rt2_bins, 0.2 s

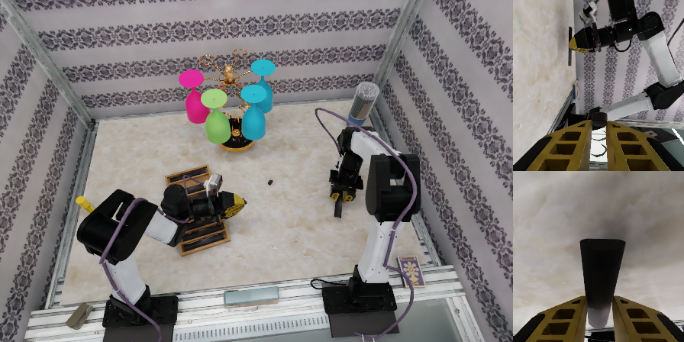R 302 -306 46, -30 8 -95, -26 -97 0, 19. L 254 16 145, 8 -100 -3, 5 -2 100, 10. Camera -127 -14 933, 53 -2 -85, -5 -100 0

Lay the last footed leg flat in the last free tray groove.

0 130 171 149 127 127 79 255 125 92 119 129 128 113 244
